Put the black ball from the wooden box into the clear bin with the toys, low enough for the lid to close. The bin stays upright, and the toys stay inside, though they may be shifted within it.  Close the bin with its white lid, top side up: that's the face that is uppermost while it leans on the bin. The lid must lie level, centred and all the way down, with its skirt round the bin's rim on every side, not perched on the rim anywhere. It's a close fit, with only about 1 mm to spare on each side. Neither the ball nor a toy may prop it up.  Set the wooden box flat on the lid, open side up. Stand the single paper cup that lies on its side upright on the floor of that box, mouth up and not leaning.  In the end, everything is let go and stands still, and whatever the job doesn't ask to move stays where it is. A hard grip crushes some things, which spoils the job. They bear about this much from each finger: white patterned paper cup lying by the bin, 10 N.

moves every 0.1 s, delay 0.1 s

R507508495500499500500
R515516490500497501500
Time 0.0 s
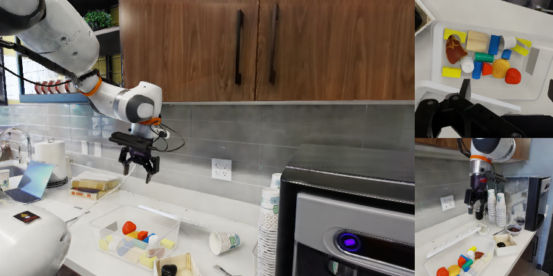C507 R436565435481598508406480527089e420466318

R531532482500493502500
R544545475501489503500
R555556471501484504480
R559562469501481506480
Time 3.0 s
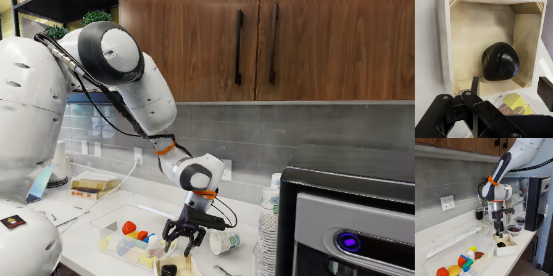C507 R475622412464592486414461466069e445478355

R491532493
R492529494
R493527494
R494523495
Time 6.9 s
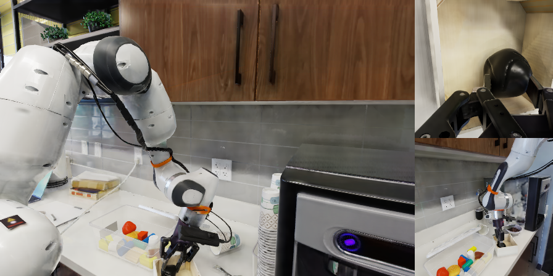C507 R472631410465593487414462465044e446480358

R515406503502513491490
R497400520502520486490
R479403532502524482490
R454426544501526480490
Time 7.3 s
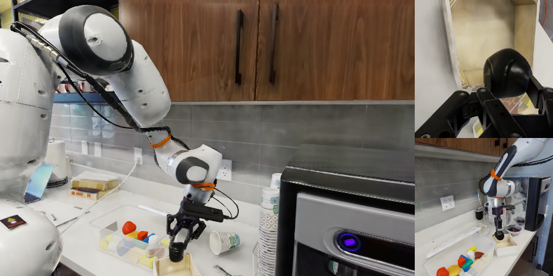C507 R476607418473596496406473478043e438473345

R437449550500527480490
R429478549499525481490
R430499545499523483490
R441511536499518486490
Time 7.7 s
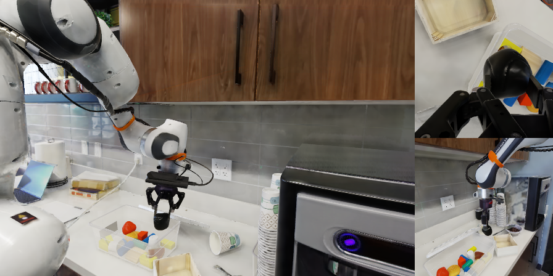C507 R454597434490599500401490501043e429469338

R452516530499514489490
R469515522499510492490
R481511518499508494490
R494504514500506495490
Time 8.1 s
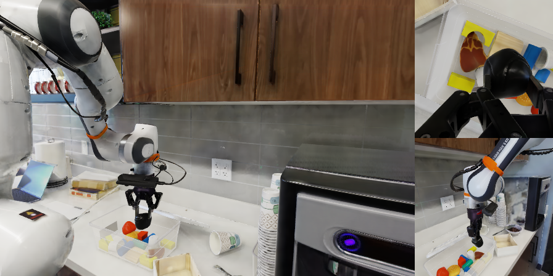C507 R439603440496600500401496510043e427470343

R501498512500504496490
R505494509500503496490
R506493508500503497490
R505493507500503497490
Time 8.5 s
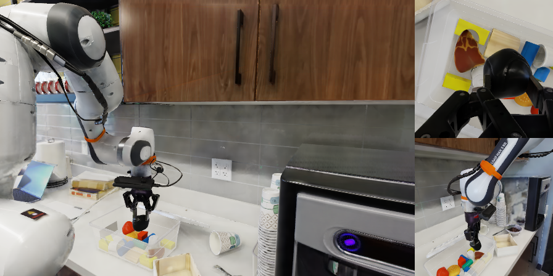C507 R438604441497600500401497512043e427471345

R505493506500502497490
R504494504500502497490
R503496502
R501498500
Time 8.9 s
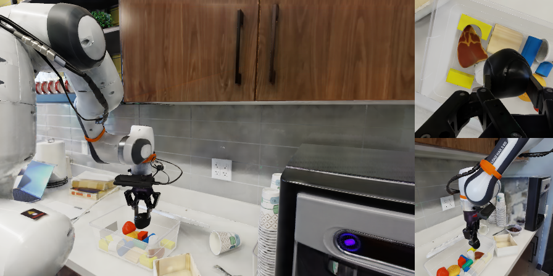C507 R439602443499600501401499514043e427471345

R500499498
R500500497
R500500498
hold
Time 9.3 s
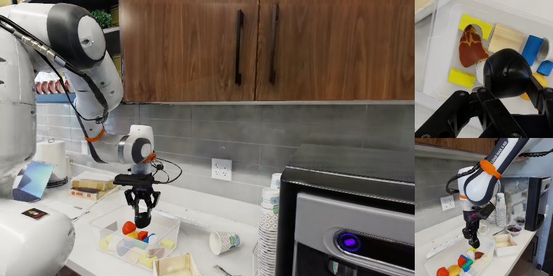C507 R439602443500600500401500515043e427471345

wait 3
R500510500
R501521500
R502536500
R502547501
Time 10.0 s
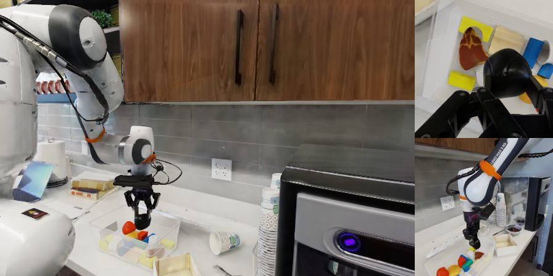C507 R439605443500600498401500514043e428472348

R502552502
R501552501
R500545502
R500538502
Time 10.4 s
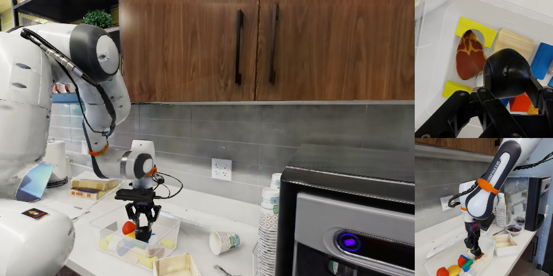C507 R440619442500600498401500514043e430476356

R500529502
R500522503
R500514503
R500507504
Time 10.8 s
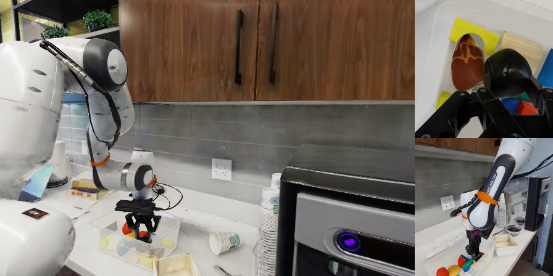C507 R440627442500600497401500514043e431479361

R500505504503500500523
R500505504503500500523
R500505504502500500523
R500505503502500500517
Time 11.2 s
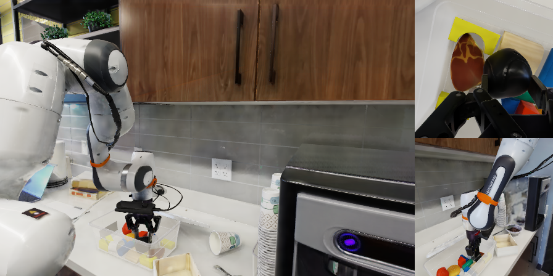C507 R440627442500600498401500514054e431479362

R500504502502500500508
R500502501
hold
R500499498
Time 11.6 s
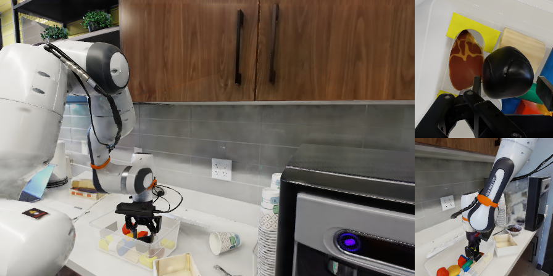C507 R440628443500600500401500514066e431480363

R500498498
R500498498
R500498498
R500498498
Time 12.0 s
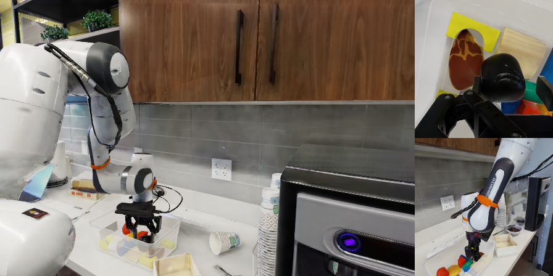C507 R440628443500600500401500514066e431480363

R500498498
R500498498
R500498498
R500498498
R501498498
R501498499
R501498499
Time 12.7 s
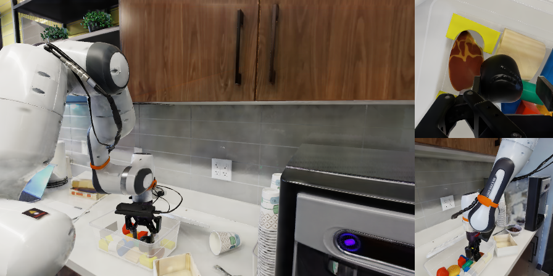C507 R440628443500600500401500514066e431480363

hold
hold
hold
hold
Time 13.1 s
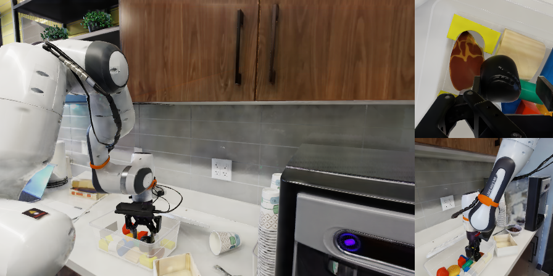C507 R440628443500600500401500514066e431478361

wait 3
R499489500
R499477500
R499457499500506500500
R499441497499511499500
R500437504499522498500
R500439511500531497500
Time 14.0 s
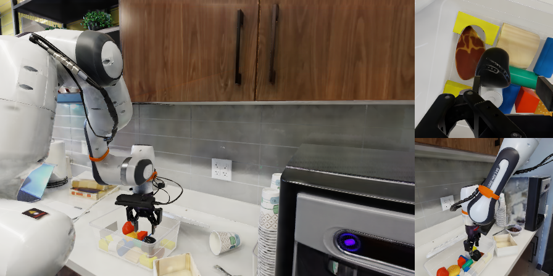C507 R441618444501600501402501520066e430476356

R501453519500537496500
R502467525499539495500
R504480529498540495500
R505489531497540495500
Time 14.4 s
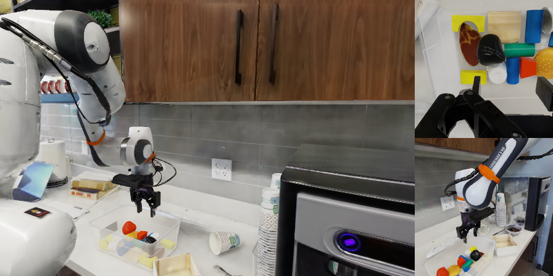C507 R442602448505600503415503552066e427472349

R506495533496541495477
R506501534495541495477
R506505535495541495480
R505507535494541495490
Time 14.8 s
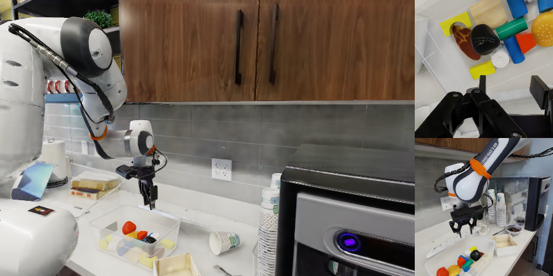C507 R443598455509600498442507581049e427474352

R505508534494541495500
R504508533493541495500
R503508531493541495500
R502508530493541496500
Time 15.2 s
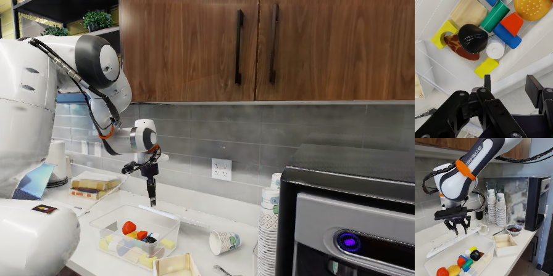C507 R446598463511599489485512598044e427479362

R500508529493541497500
R497508528492541498500
R496507527492541499500
R495507526492541500500
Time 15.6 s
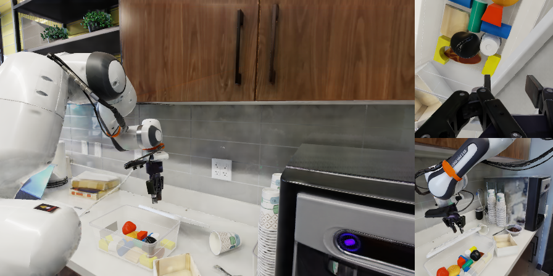C507 R448597467509598481520516597044e427484370

R494506524492541501500
R493506522492541501500
R492509518493535501500
R490512514494529501500
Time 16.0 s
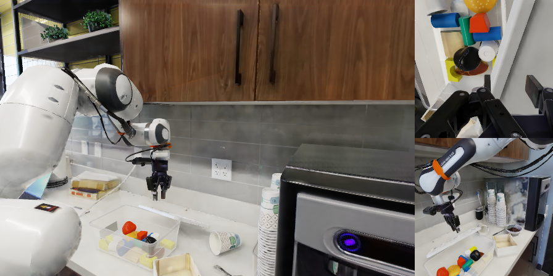C507 R449597472499596473560522577044e428491378

R489512511496519502500
R489511508497511502500
R490508507497506502500
R490506506497504502500
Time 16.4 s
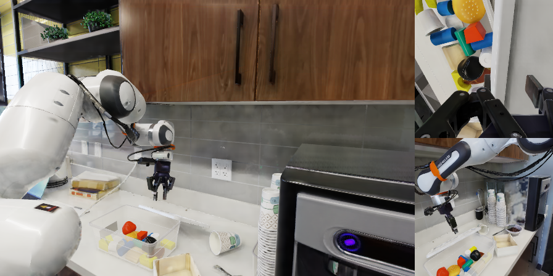C507 R449598473496596472570523567044e428495381

R490506505498503502500
R490506505498502502500
R492506505
R494505504
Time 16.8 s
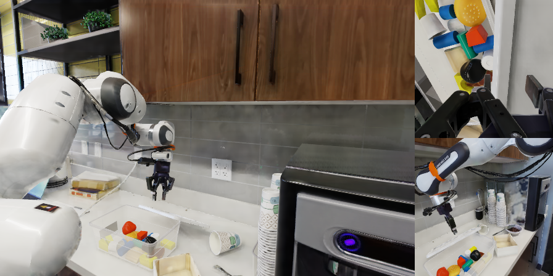C507 R447599473494596471571524566044e428496381

R497503503
hold
hold
R501497499
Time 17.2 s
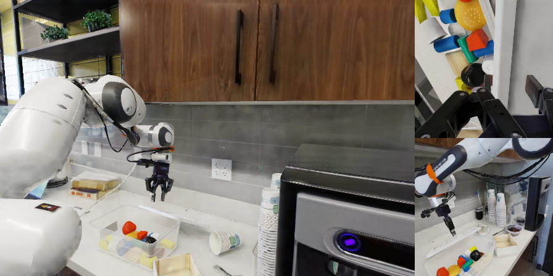C507 R446600475494595470572525565044e428498383

R501498498
R500499498
R499499498
R499499498
R499499498
R499499498
R499499498
R499508495
R499517492
R498524490
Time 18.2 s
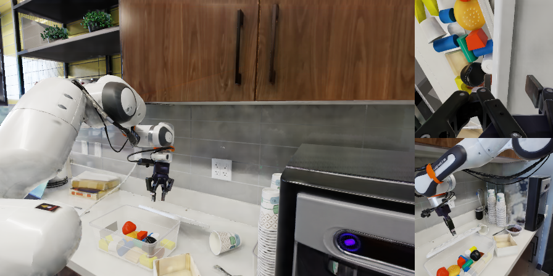C507 R446601474494595469572526565044e428498383

R498529491
R498527493
R498524495
R499516499
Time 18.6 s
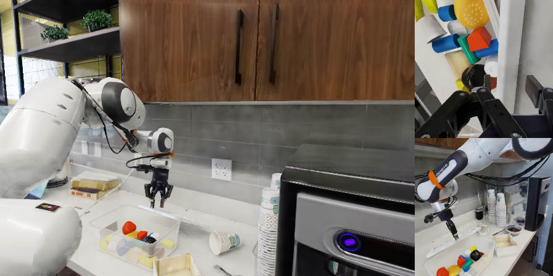C507 R446607471494595468572526564044e427498383

R500510501
R500506503
R500504504
R500504504
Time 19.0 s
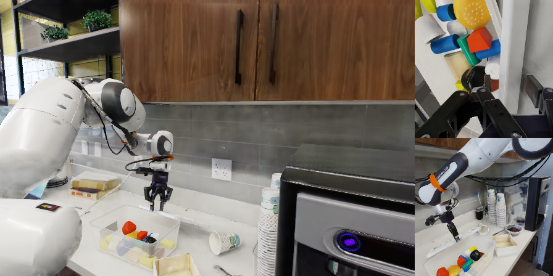C507 R446609470494595468572526564044e427498383

R500504504
R500504502
R500503501
hold
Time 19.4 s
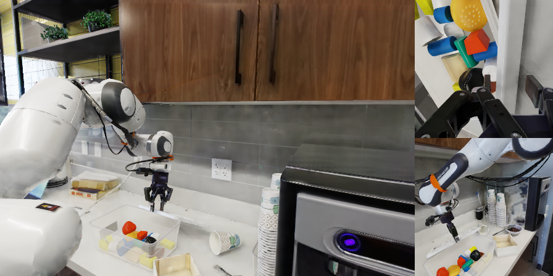C507 R446610471494595470572525565044e427498383

hold
hold
hold
hold
R500499500500500501460
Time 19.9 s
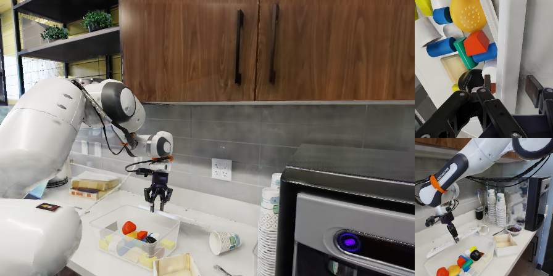C507 R446611471494595470572525565044e427498383

R500499500500500501460
R500499500500500501460
R501499500500500500468
R501499499500500500475
